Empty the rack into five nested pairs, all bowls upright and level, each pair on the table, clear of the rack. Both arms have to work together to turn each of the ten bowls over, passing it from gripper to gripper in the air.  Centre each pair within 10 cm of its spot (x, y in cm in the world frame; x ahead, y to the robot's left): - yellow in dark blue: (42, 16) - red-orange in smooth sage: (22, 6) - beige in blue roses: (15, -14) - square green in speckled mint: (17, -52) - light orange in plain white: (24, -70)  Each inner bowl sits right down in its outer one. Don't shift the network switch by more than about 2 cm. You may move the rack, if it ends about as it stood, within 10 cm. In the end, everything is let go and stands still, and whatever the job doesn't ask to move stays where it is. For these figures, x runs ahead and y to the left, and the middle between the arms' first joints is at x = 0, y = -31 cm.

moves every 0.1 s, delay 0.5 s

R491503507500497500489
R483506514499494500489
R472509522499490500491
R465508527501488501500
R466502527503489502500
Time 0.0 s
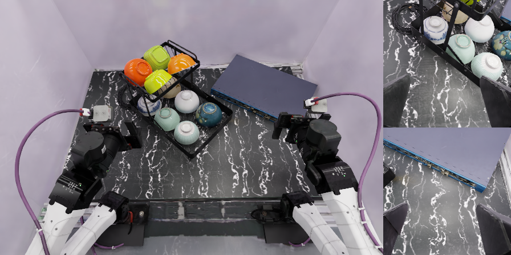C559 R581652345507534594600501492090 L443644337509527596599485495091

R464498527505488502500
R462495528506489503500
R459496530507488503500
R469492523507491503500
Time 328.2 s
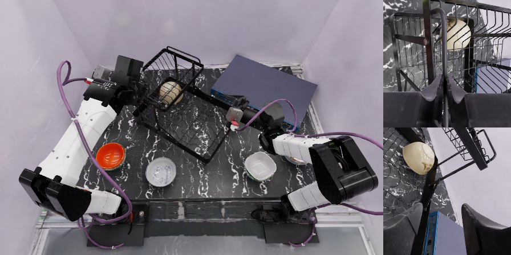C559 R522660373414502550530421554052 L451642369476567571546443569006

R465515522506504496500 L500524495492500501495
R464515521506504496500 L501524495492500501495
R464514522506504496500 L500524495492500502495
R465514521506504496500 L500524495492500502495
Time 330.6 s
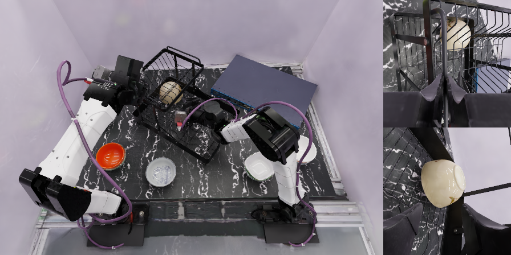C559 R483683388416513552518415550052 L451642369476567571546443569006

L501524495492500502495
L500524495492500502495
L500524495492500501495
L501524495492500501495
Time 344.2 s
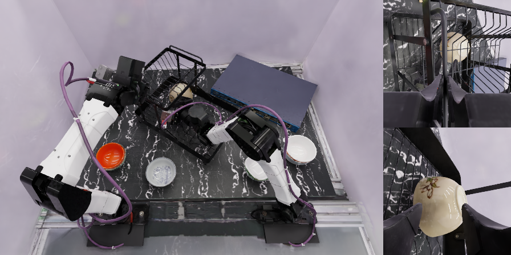C559 R476687396430510571526411538055 L452642371478565573546441567006

R490522508497498500500 L495522490490499503495
R490518508 L495522490490499503495
R490516508498498500500 L495522490490499503495
R491517507498499500500 L495522490490499502495
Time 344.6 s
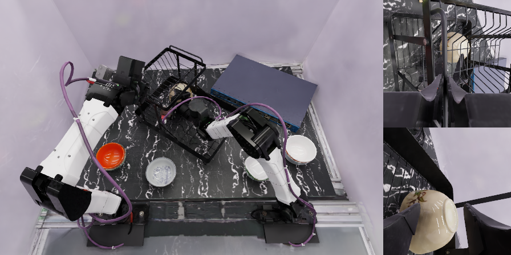C559 R473683400426505567527411537057 L452642371478565573546441567006

R493520507 L495522490490499502495
R494522507496499499500 L495522490490499502495
R495520507496499499500 L495522490490499503495
R495519507496499499500 L494522490490499503495
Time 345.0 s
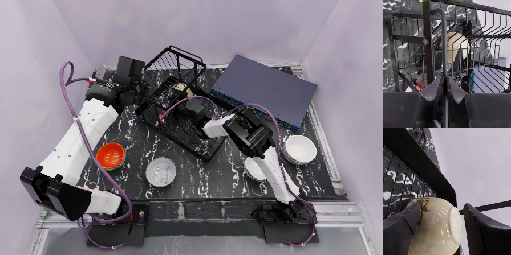C559 R470685403425504566528411536057 L452642371478565573546441567006

R496519508496500498500 L494522490490499503495
R499520507495501498500 L495522490490499503495
R501521506495501498500 L495522490490499503495
R504522506495503498500 L495522490490499503495
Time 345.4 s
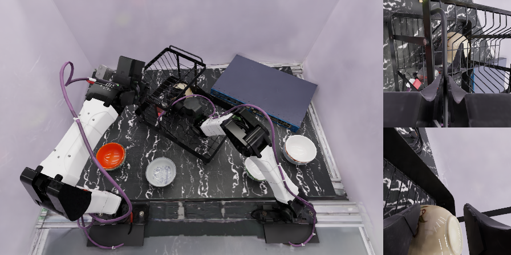C559 R467685406425501566529411535057 L452642371478565573546441567006

R505521507495503498500 L495522490490499503495
R508521508495504498500 L495522490490499502495
R510520510495505498500 L495522490490499502495
R510519510495505498500 L495522490490499502495
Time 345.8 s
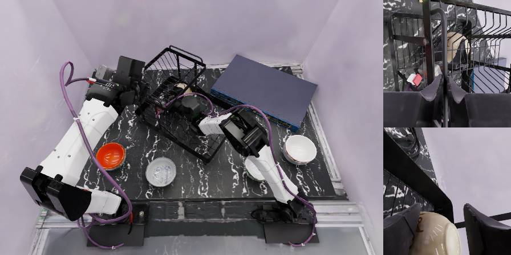C559 R465684408425500566530411534057 L452642371478565573546441567006

R511518511495505498500 L495522490490499503495
R512518511495504499500 L495522490490499503495
R511519510495504499500 L494522490490499503495
R509519508496503499500 L495522490490499503495
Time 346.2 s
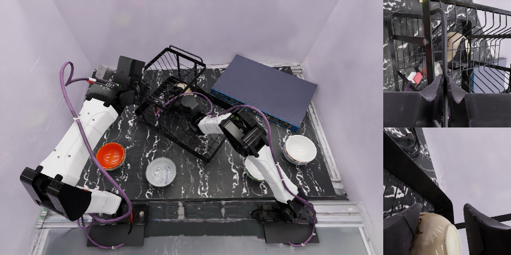C559 R465684409426501567530411534057 L452642371478565573546441567006

R507519506496503499500 L495522490490499503495
R507519505496502499500 L495522490490499502495
R507519505496502499500 L495522490490499502495
R506519505496502499500 L495522490490499502495
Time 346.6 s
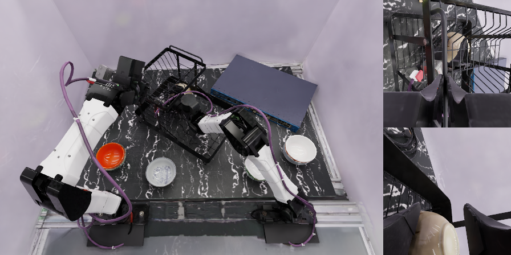C559 R466684410427501568530411534057 L452642371478565573546441567006

R506518504496502499500 L495522490490499503495
R505514504497502499500 L494522490490499503495
R506513503497502498500 L494522490490499503495
R506512503497502498500 L495522490490499503495
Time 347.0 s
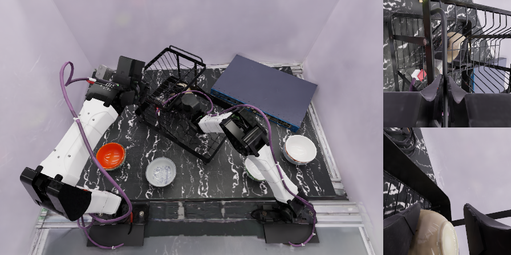C559 R467684411428502569530411534057 L452642371478565573546441567006

R506512503498502498500 L495522490490499503495
R506512503498502498500 L495522490490499503495
R505511502498502498500 L495522490490499502495
R505511502498502497500 L495522490490499502495
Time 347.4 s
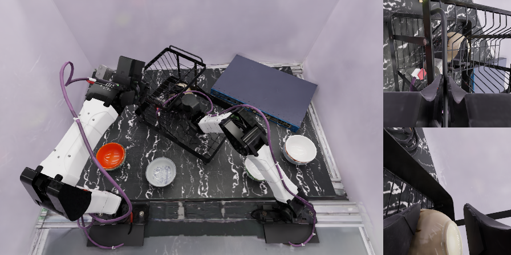C559 R466685411428502569531411535057 L452642371478565573546441567006

R505511502498502497500 L495522490490499502495
R505511502498502497500 L494522490490499503495
R508509502498502497500 L494522490490499503495
R510506501497502497500 L494522490490499503495
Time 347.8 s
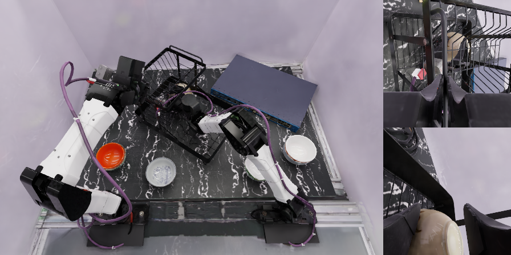C559 R466685411428502569532412535057 L452642371478565573546441567006

R514506499497502496500 L495522490490499503495
R517507496496503495500 L495522490490499503495
R521506493496503495500 L495522490490499503495
R524500494497504495500 L495522490490499503495
R526489497499505496500 L494522489490499503495
R526484498500506497500 L494522489490499502495
R526484498500506497500 L494522489490499503495
R527485498500506497500 L494522489490499503495
R528485499500506497500 L494522489490499503495
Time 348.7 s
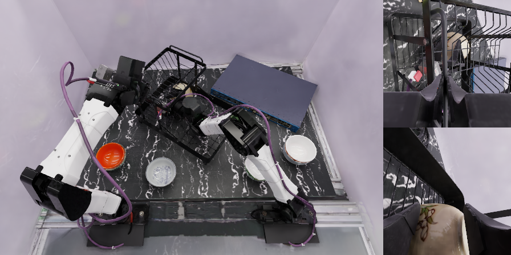C559 R468691408427506568528412539057 L452642371478565573546441567006

R528484499500506497500 L493522489490498503495
R529484500500506498500 L493522489490498503495
R529485500500506498500 L492522489490498503495
R530485501500506498500 L492522489490498503495
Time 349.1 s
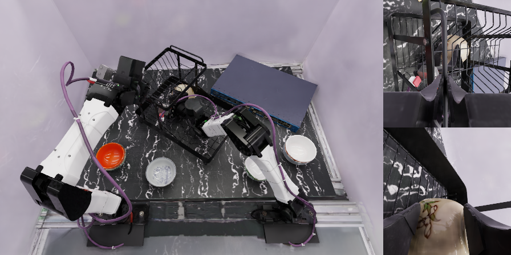C559 R471691406428510569526413541057 L453642371478565573546441566006

R531483502501506498500 L492522489490498503495
R532482502501507498500 L492522489490498503495
R533482503501507498500 L492522489490498503495
R533482503501507499500 L492522489490498503495
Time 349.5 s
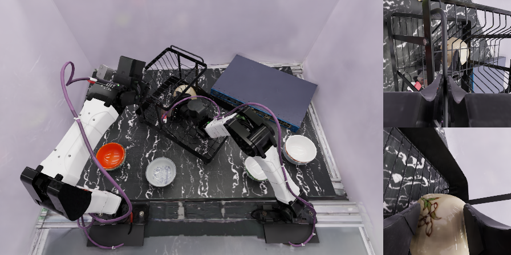C559 R475692403429513569525413542057 L453642371478565573546441566006

R534482504501508499500 L492522489490498503495
R526482500501508500500 L492522489490498503495
R518482497501508500500 L492522489490498503495
R515482500502508501500 L492522489490498503495
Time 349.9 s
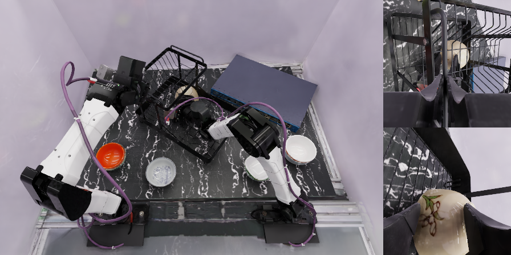C559 R479692400429516569522413543057 L453642371479565573546441566006

R512482496502508501500 L492522488490498503495
R509482492502508501500 L492522488490498503495
R508482489502507502500 L492522488490498503495
R505481488502506502500 L492522489490498503495
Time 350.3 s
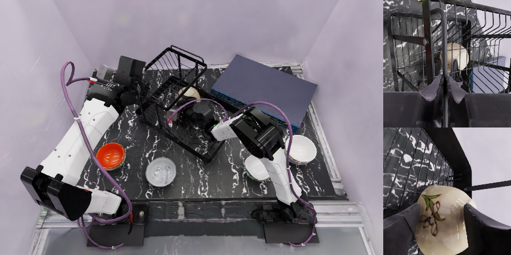C559 R481692398430519569520413544057 L453642371479565573546441566006

R505480488501504503500 L492522489490498503495
R505479487501503503500 L492522489490498503495
R505479486501501503500 L492522489490498503495
R504478485501501503500 L492522488490498503495
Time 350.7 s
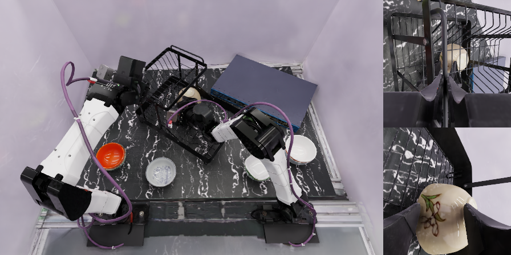C559 R483692397432519571520412543057 L453642371479565573546441566006

R503477487501500503500 L492522488490498503495
R499477488501500504500 L492522489490498503495
R496477489501499504500 L492522489490498503495
R495477490502498504500 L492522489490498503495
